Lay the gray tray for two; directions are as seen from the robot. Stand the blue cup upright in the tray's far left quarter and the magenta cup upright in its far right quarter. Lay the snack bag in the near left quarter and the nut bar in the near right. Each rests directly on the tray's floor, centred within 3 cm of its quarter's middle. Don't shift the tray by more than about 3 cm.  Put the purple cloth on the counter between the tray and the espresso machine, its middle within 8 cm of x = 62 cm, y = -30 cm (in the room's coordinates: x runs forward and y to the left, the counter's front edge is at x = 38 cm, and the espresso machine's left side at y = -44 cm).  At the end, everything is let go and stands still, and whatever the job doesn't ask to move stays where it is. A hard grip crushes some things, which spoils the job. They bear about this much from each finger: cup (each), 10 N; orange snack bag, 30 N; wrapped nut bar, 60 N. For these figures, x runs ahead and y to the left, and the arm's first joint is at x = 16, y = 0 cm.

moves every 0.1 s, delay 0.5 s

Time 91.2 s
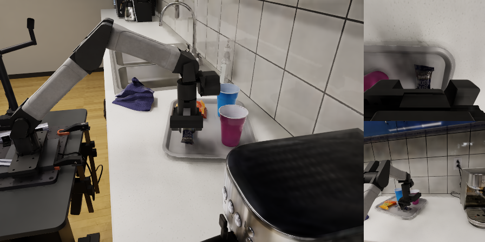C530 R509622447501600502400501503039

R500509496
R501503497
R502499497
R502498498
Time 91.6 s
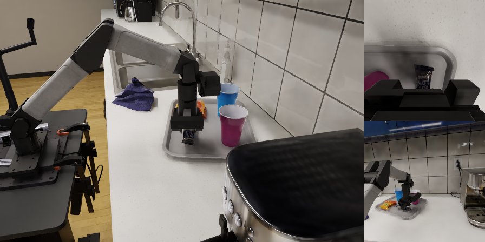C530 R510623447502600502400502503039

R501498499
hold
hold
hold
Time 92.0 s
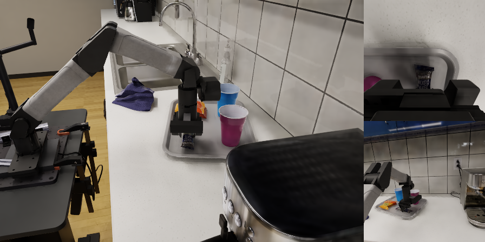C530 R509626446500600501400500504039

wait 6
R500498500500499499521
R500498500500499499521
R500498500500499500520
hold
hold
hold
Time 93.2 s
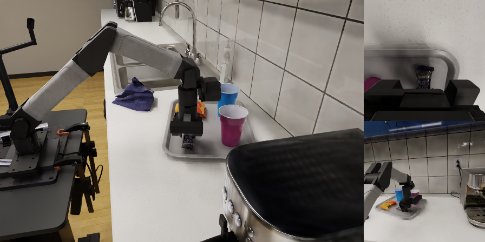C530 R509626446500600501400500505039

hold
hold
R500492500
R500486500
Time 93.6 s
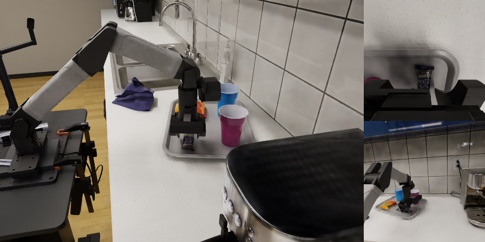C530 R509626446500600501400500505059

R495469499
R488454497
R475443498500496499500
R468432500500492497500
R465444509501482495500
R465464518500474496500
R464486527499466497500
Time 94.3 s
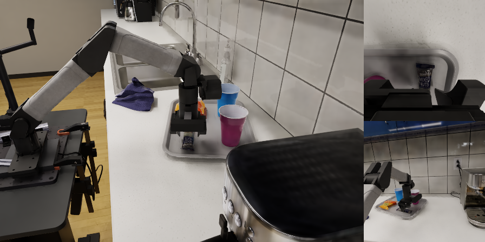C530 R509624446500600501400500505059

R464497535499461497500
R468495537499458494500
R474487536501458490500
R479481535502458487500
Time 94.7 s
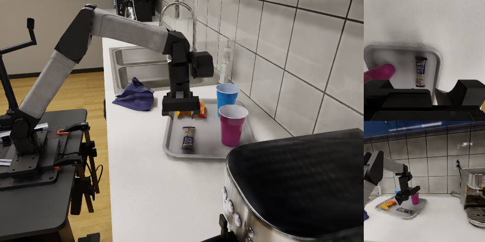C530 R504606445506600502400506497059

R479481534502458486500
R478483535502458487500
R477486535501458488500
R476487535501458488500
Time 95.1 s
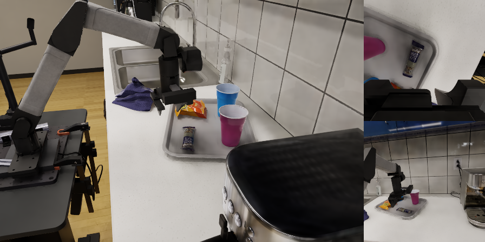C530 R492607455504600502408504462059

R476487535501459488500
R475486535501459487500
R476485535502459487500
R476485535502459487500
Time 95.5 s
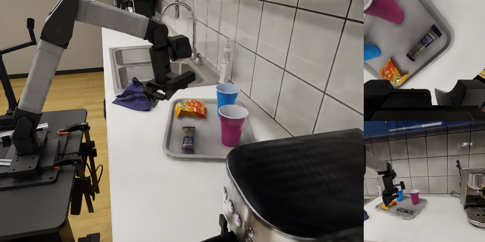C530 R485603465512599505431512428059

R476485534501459487500
R475486534501459486500
R473486534501459486500
R473486534501459486500
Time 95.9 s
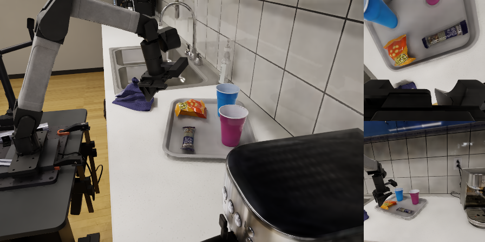C530 R477601475517598511467516407059

R475486534501460485500
R476486533501460485500
R476486533501460484500
R477486531501462484500
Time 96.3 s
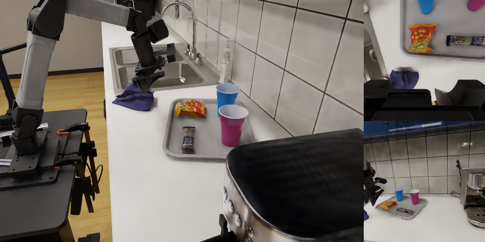C530 R469598486522596518508517402059

R478486530502464484500
R482486525502470486500
R485487521502474488500
R490489515502481490500
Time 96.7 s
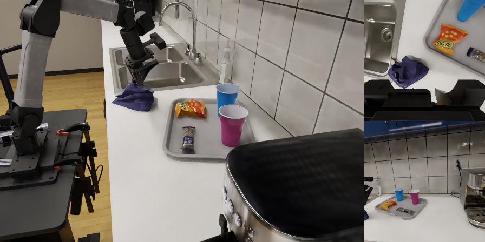C530 R460596497524593526547512413059

R494489511502486492500
R496490507502491494500
R497490504503494496500
R498490504503496497500
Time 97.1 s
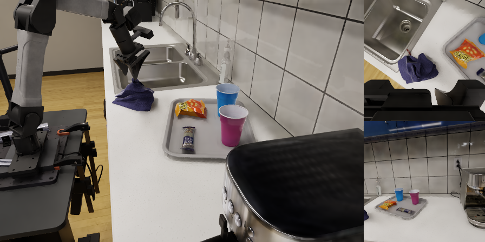C530 R454594505524591534573506432059

R498491504503497497500
R497491504503498497500
R497491504503498497500
R497492503503498498500
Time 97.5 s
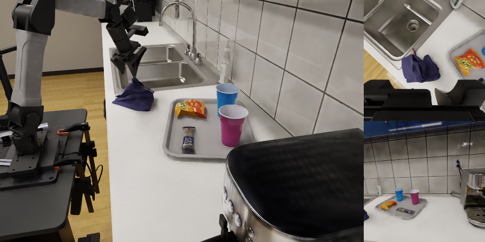C530 R452594508524590537583501444059

R498495502
hold
R499503499
R499504499
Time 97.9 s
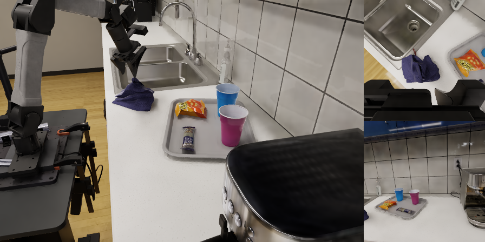C530 R452594508525590537583500445059

R499503499
hold
hold
R501508502
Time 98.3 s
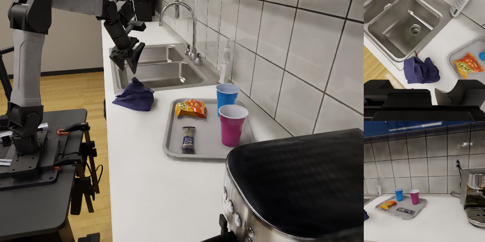C530 R451591509526587541584500446059

R502514504
R505529510
R508542515
R511549519
R511553520
R509544516
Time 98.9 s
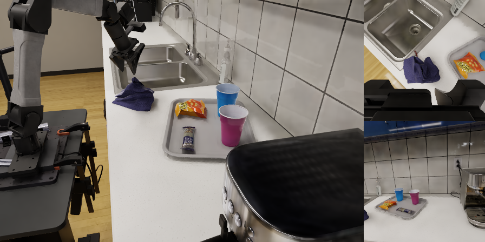C530 R451592509526588540584500446059

R507533514
R505521510
R503516507
R501515505
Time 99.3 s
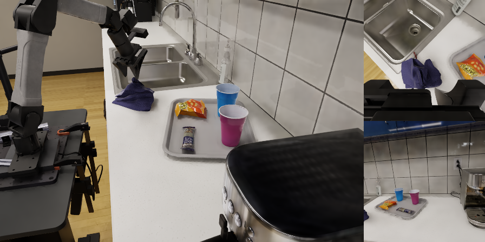C530 R453600513527587541584500446059

R501515503
R500516502
R500516502497500502500
R500514501
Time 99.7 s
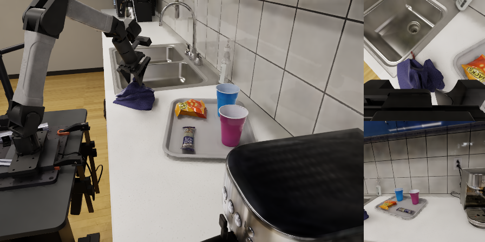C530 R455606516526587541584500446059

R500509501
R500508499
R499508498
R498508497
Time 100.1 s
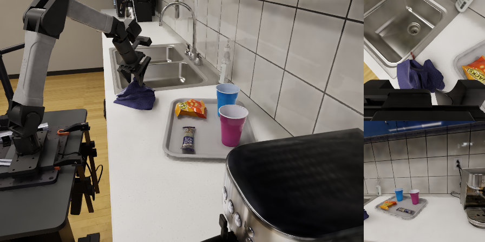C530 R456607517527587542584500447059

R498507497
R498507496
R498507496
R498507496
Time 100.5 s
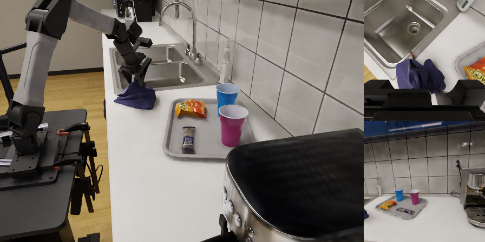C530 R456608518527587542585500447059

R498507496
R498507496
R498507496
R498507496498500501460
R498507496498500501460
R496508494497500502460
R495508493497500503473
R493508494498500504476
